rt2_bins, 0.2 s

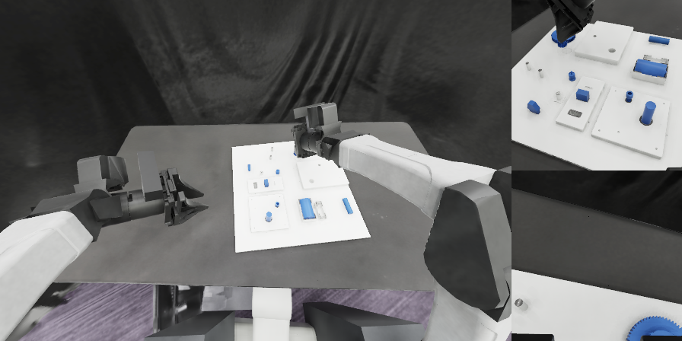R 551 -111 50, 72 19 -66, 25 -97 -1, 13. L 344 182 130, 37 -82 -43, -91 -41 0, 35. Camera 157 37 547, 54 1 -84, -4 -100 -4

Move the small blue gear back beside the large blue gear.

0 128 128 124 128 130 128 255 128 128 128 128 128 128 135
